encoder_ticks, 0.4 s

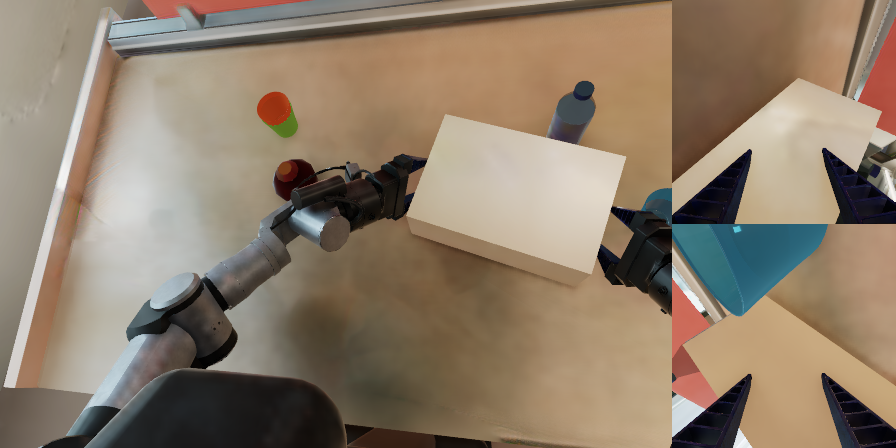R joints -8 -48 -5 -63 -110 47 -51, 442 -425 80, 74 33 -59, -67 22 -71, 71. L joints -58 15 -57 -46 79 15 12, 548 -102 78, 56 -61 -57, 58 -20 79, 72. Camera 159 -167 993, 29 25 -92, 7 -97 -24
1956,1502,1996,1335,797,2588,1465,71,1384,2219,1397,1523,2943,2222,2179,72

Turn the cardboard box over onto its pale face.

1930,1455,2013,1338,751,2725,1538,70,1390,2310,1460,1422,3117,2403,2282,71
